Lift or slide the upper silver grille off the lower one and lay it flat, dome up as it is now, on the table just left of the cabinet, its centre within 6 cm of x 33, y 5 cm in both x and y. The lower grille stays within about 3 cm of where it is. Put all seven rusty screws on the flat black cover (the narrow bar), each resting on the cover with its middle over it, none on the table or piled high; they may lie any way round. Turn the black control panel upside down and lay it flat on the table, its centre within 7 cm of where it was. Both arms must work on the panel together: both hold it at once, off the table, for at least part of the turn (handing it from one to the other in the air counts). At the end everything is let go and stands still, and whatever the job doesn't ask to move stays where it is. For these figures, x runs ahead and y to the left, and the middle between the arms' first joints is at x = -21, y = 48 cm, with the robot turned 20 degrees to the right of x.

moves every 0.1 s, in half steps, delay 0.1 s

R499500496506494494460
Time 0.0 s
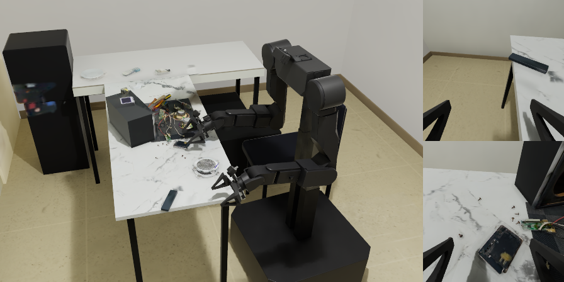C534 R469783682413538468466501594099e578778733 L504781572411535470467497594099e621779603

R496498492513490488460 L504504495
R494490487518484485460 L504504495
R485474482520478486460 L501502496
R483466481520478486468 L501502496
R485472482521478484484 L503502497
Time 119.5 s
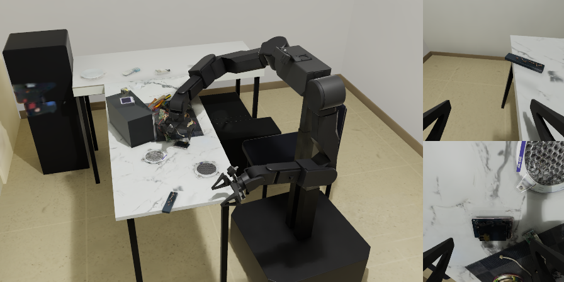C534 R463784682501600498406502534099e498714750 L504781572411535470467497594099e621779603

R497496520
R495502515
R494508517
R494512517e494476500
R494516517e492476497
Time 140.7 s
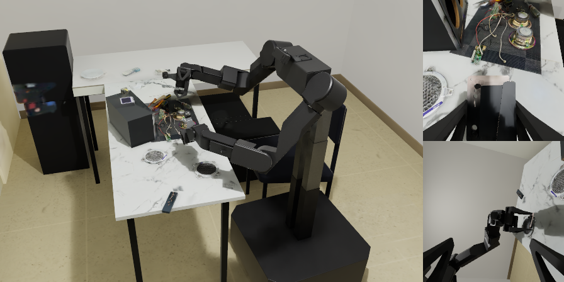C534 R463735714491507401484598508099e544748773 L471777675465563569588498547054e550755598

R499504508 L480548527474498489490
R500500506 L489552519484500492490
R499500502 L492556499486498493490
L490548492487496493490e480476501
L491524497492498497490e480476497
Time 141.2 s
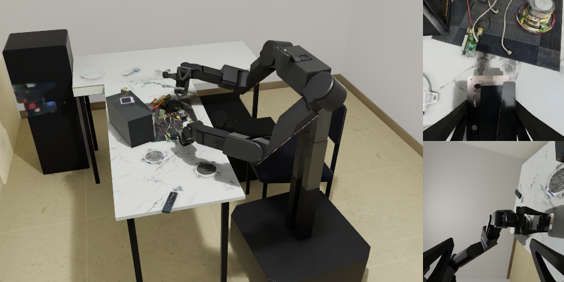C534 R463735715491508401484598510099e544747774 L468788681469577556587499549054e543750605

L493514495494502500490
L493518491
L496522492
L498514495
L497510497
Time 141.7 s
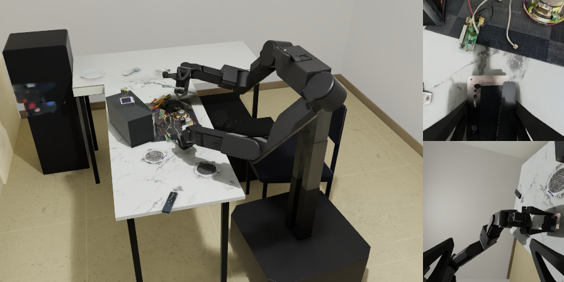C534 R463735715491508401484598510099e544747774 L467793681470578555587499549054e541747605

L497512497e489484494
L498514495e488484492
L496514488
L492514482
L492510482
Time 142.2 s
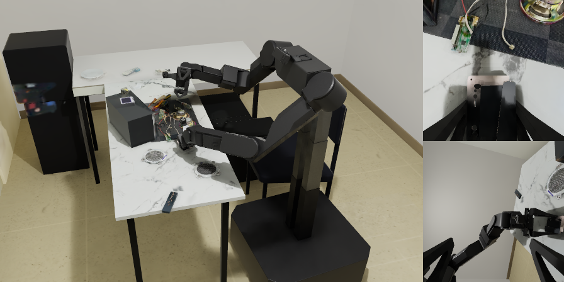C534 R463735715491508401484598510099e544747774 L468795683471578556588499548054e539746606

L493508483
L493504485
L493502485
L493502485
L493502485
L494502487
L496502492
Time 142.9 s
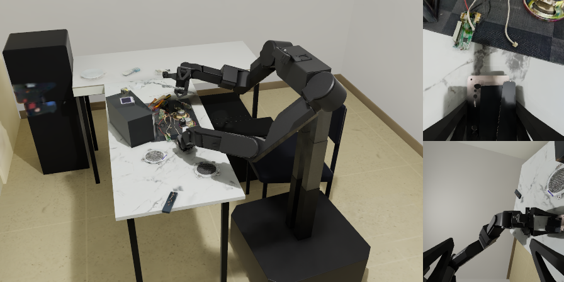C534 R463735715490508401484598510099e544747774 L467796682470578555587499548054e539745606

L499502496
hold
L501500498500500500523
L499500497500500500523
L499500497500500500517
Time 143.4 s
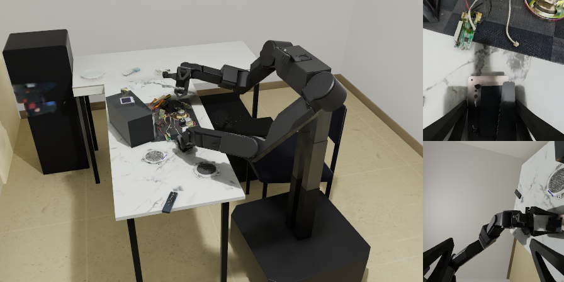C534 R463735715490508401484598510099e544747774 L467796682470578555587499548065e539745606

hold
hold
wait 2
L503476492
L506452489
L511412481
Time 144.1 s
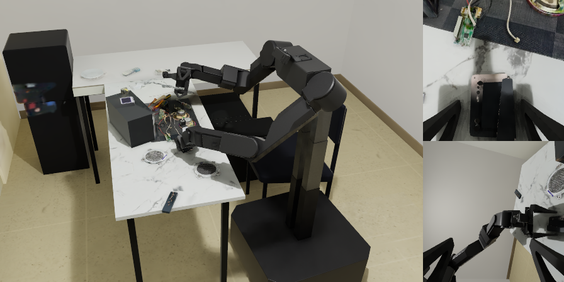C534 R463735715490508401484598510099e544747774 L468795680471580552587500548074e539745604

L518392474505500504500
L525388460506502506500
L534396453506502506500e523500430
L537404443504502506500e524496426
L539406438502504507500
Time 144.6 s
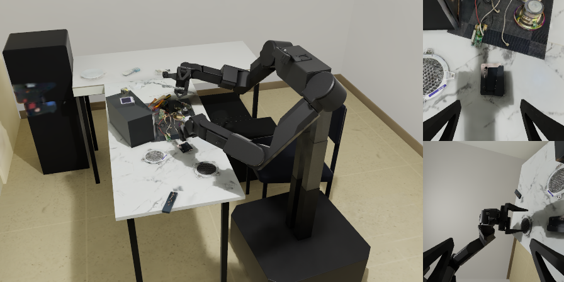C534 R463735715490508401484598510099e544747774 L473774670471580553587498549074e543746592

L530414451504502506500
L526426463504502506500
L516456485
L507478498e500488483
L503492503e497490490
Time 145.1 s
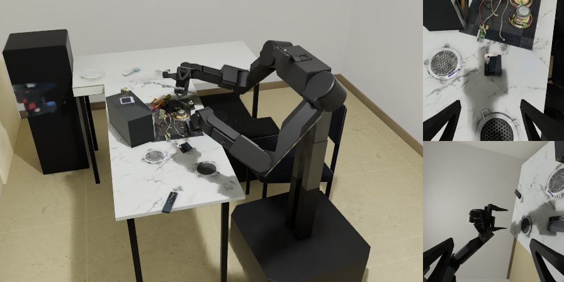C534 R463735715490508401484598510099e544747774 L479760659470579554587500549074e547744581

L504494499
L506496502
L506496502
L506496502
hold
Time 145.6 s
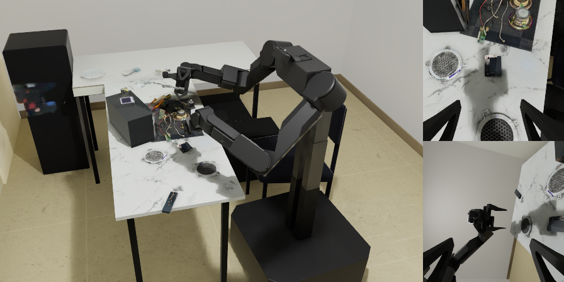C534 R463735715490508401484598510099e544747774 L479759659470579554587500549074e547743580

hold
hold
hold
hold
hold
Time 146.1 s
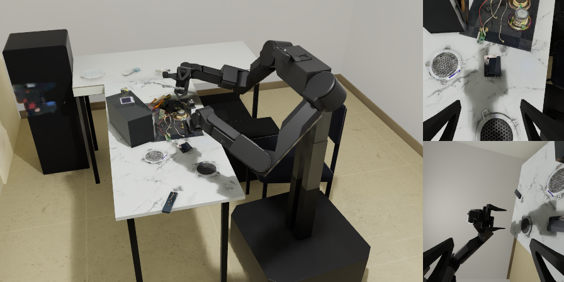C534 R463735715490508401484598510099e544747774 L479758659470578554588500548074e547743580

hold
hold
hold
hold
hold
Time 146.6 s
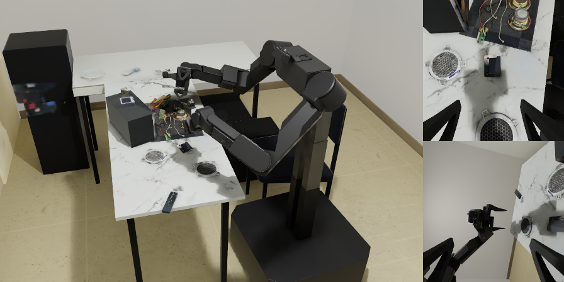C534 R463735715490508401484598510099e544747774 L479758659470578554588500548074e547743580

hold
hold
hold
hold
hold
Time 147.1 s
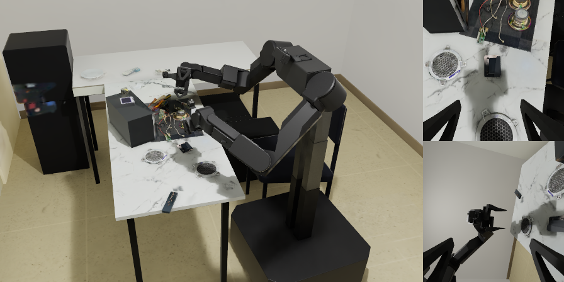C534 R463735715490508401484598510099e544747774 L479758659470578554588500548074e547743580

done
